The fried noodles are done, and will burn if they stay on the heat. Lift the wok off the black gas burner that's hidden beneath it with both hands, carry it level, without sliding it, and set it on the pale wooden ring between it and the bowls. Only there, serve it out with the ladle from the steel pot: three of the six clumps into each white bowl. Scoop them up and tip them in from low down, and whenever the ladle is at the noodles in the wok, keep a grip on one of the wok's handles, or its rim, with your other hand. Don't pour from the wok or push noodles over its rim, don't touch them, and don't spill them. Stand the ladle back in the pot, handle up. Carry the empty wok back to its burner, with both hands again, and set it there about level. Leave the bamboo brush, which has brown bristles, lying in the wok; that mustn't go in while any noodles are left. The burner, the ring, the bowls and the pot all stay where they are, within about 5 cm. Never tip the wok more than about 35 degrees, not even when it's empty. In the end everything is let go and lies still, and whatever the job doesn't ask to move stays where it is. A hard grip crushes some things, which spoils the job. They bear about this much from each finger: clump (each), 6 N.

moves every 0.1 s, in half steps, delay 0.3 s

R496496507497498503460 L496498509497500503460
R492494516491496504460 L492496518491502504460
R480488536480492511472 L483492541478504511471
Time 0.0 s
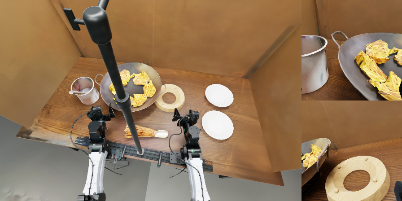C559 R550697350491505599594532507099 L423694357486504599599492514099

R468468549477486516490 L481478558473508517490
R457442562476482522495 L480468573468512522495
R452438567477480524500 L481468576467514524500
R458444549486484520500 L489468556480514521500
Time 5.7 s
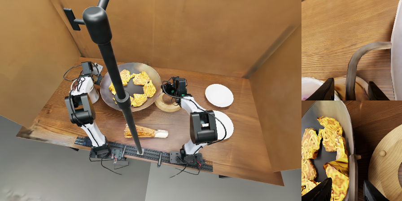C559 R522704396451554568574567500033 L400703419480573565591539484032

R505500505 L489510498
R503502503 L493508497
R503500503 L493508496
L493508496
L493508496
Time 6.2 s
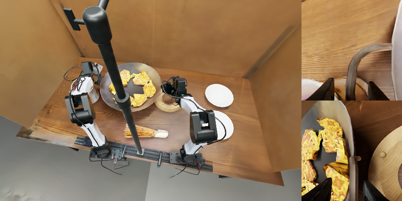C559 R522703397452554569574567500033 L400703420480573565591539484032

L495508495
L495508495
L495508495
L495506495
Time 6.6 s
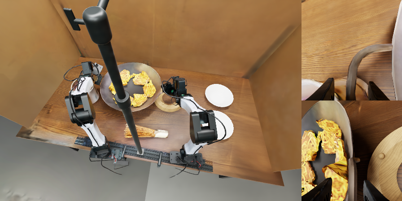C559 R522704397453554570575566500033 L400703420480573565591539484032

L495506495
L495506495
L495506495
L495506495
L497504497
L498502499
hold
R500500500500500500467 L500500498500498500467
R500500500500500500467 L500500498500498500467
R502500500500502500490 L498498499500498502483
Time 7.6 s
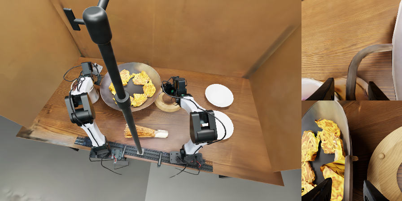C559 R522704397453554570575566500033 L399704420480573565591539484032

R504504499500500498493 L498498499499502504483
R504504499500500498493 L498498499499502506483
R504502499500500498493
R504502499
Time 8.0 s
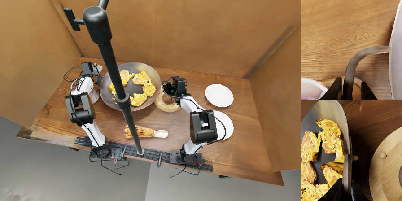C559 R522703397452553570574567499008 L400704420480573565592537486017

R502502500
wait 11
R502494500 L498488499
R502484500 L498480499
R502460500 L500456498
R504438499 L500432500
R518418500507500503493 L517408504503502505490
R536398504513502501493 L536388512511504504490
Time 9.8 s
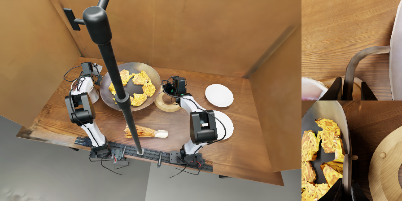C559 R522703397452555568575566499008 L400704419480574564592537486017

R564388510521502501493 L564382520519506504490
R586378517529502499493 L586376527527506502490
R573380522535502500493 L572374534531506501490
R560384521535502502493 L558372529533506500490
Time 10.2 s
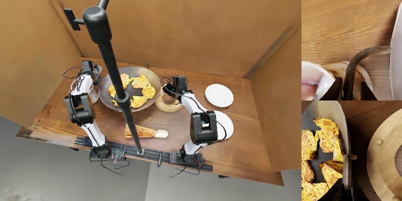C559 R523703393451563560575566491008 L400704414478581554591537483016

R564390520535502502493 L565374524531506503490
R582390516535500502493 L582376518531506501490
R570390518535500500493 L568376519533504500490
R572390518537500499493 L570380518533504500490
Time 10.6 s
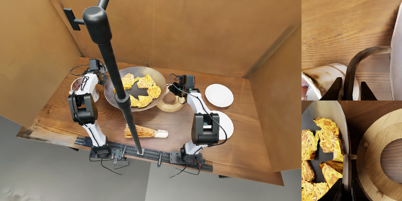C559 R532701393452564560575566489008 L410703415478582553591536482016

R574392517535500500493 L575380515533506500490
R592394515535500502493 L591380511531504501490
R598396516535500502493 L594382508531504501490
R597400518535498502493 L593380509531502503490
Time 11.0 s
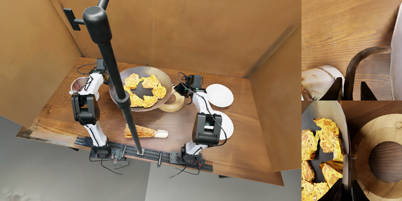C559 R542700392453564560575566489008 L421702415478582553591536481016

R596404523533498502493 L592384507531502503490
R594408523531496503493 L592388505530502503490
R595412521531498503493 L592394505527502502490
R597416518531498503493 L592398507527502502490
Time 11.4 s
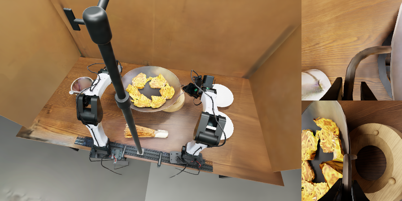C559 R557698390454564562575565489008 L435701414479581555591537481016

R598420516530500503493 L593406511525504502490
R602428513527500502493 L597420510523504501490
R603434511525502502493 L599428509521506501490
R587436512525500502493 L584428509521504501490
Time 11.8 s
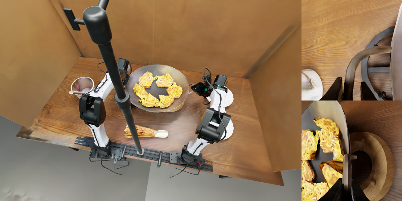C559 R571696390452561563575566493008 L449697412477579557591538484016

R581438514525502502493 L578430510521504501490
R577440515527502502493 L574432509521504501490
R563450514527502502493 L560442509521504501490
R548458513525502502493 L545450508521504501490
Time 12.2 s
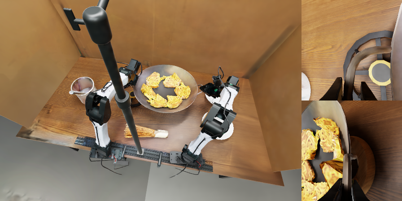C559 R584696389452561563575566492008 L462697411478579557591538484016

R530466515525502502493 L527460510519504502490
R523470517525502502493 L519470510519506502490
R518484514523502503493 L514484507517504502490
R514498507518502506493 L510490500513504503490
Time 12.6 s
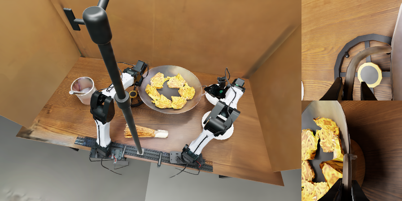C559 R592698388452560563574566493008 L470699411477578558591538484016

R509498504516502507493 L509484496510506506490
R512488505516502507493 L510476500512506505490
R509492504514502507493 L510480498509506504490
R509496502512502507493 L509486496507508504490
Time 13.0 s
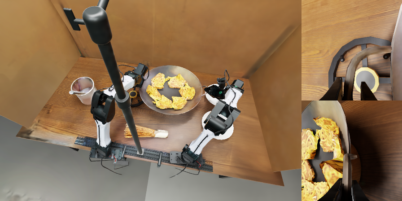C559 R593702390453559565576565496008 L471704412478576561592538486016

R506502501510502508493 L509490494505508505490
R506504501510504508493 L507494496503508505490
R506508501508504508493 L507498496501508506490
R506512499506504507493 L507506494499508504490
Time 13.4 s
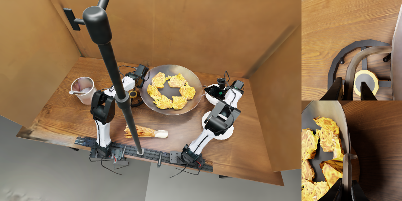C559 R593702390452557567576565498008 L471704412478574563592538487016

R504510499504504507493 L507508494499508504490
R504508499504504507493 L506508492497508505490
R504508499501504506493 L504508493495508505490
R503508497501504506493 L504508493495508503490
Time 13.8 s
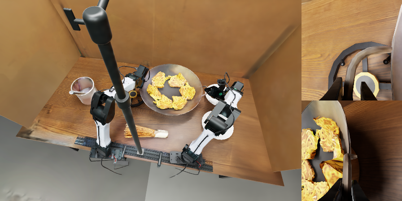C559 R594703391452555568576566500008 L472703413478572565591539488016

R504508499501504506493 L504508493495508503490
R504508499501504506493 L506508492495508503490
R503506497501502506493 L504510491495508503490
R501504498 L504510491495506503490
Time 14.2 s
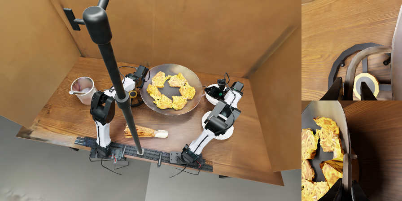C559 R594703391452555569575566500008 L472703413478572566591539489016

L504512489493506504490
L504512489493506504490
L504510491495506503490
L504510491495506503490
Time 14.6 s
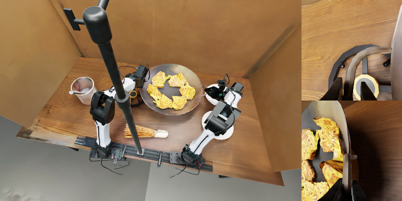C559 R594704391452554569575566500008 L472703413478571567591539489016

L504512491493506504490
L502512489493506504490
L501506496495506503490
L500500500495506503490
R500500500499500502527 L500502500493506504518
R500500500499500502527 L502500500495506503518
R498498500500500500518 L502500500494504501515
R489492505 L511498502499500494500
R487490505 L511496504502498491500
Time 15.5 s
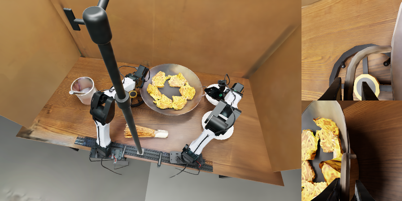C559 R595705390452553570574567499024 L471703413477572566590541486025

R488492503 L511496504502496489500
R493486497 L514496497502496489500
R496482493 L516492490502496489500
R509464477 L518472479502496491500
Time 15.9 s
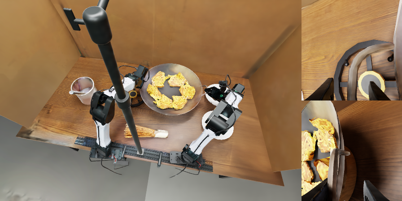C559 R596705390453553570574567499033 L471703413477572565588544483033

R523444466 L522450470502498491500
R522410464514494490500 L514416464507496488500
R518386465525490484500 L505386462514494482500
R476378475535482482500 L473368463523490474500
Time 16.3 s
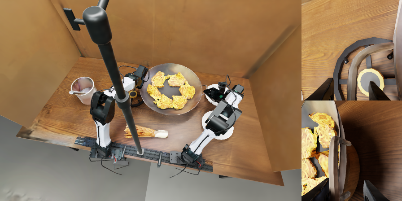C559 R594706387450555567570571495033 L470704411476574563589543483033

R441376485545476481500 L445356474531484466500
R422396492543474484500 L427362478532480464500
R409422491537472489500 L415382479530478468500
R404448492530472495500 L430410475523482468500
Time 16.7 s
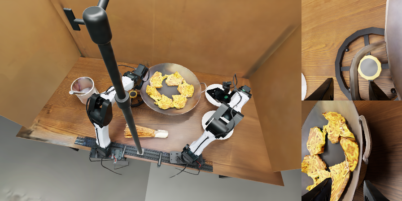C559 R594694381448551568571571501033 L469696404478576561590540483034

R433468493522480497500 L470446478516494474500
R432466491522480497500 L476448477518496473500
R425462489526480496500 L473442472520496471500
R409458489530476495500 L459430467523492468500
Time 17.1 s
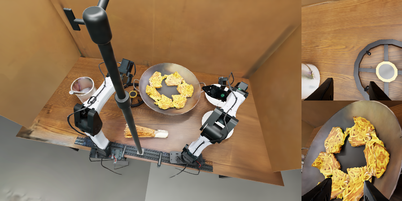C559 R582683380441542569572566521033 L453680402477571567595531499034

R402454486530474495500 L459424465527492467500
R404456484526476498500 L467430465528494469500
R406460483523476501500 L471438464526496471500
R406462483521478503500 L477444464525498474500
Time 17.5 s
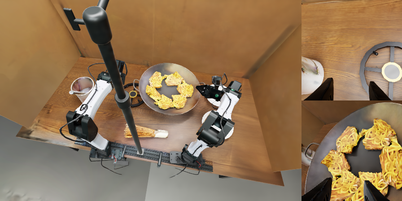C559 R571679379435535567571560537033 L444675399479569570597523506034

R406464483519478504500 L482446465523498474500
R405466481515478505500 L483446465523500476500
R436476482507486504500 L496456476520502479500
R437478484507486504529 L498458474520502481500
